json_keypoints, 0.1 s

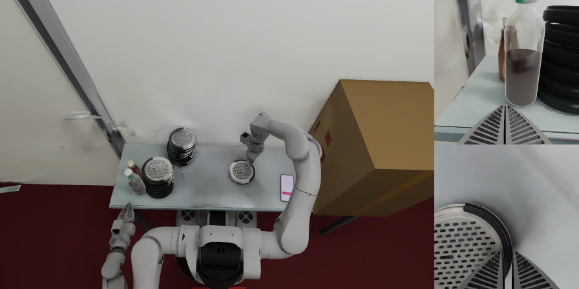R 514 -175 42, 0 -1 -100, 72 -70 0, 11. L 228 457 47, 94 10 -34, 10 -99 0, 0. Camera -152 25 1295, 53 0 -85, 4 -100 3
{"right": {"points": [514.2, -174.3, 161.7, 503.1, -164.1, 41.6, 525.4, -185.9, 41.8]}, "left": {"points": [115.9, 445.4, 87.7, 229.1, 447.1, 46.9, 227.1, 467.0, 47.0]}}

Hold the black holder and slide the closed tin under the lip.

{"right": {"points": [514.4, -174.3, 161.8, 503.8, -164.7, 41.7, 525.1, -185.4, 41.8]}, "left": {"points": [118.4, 445.1, 84.7, 233.6, 426.5, 43.8, 227.6, 486.2, 43.8]}}
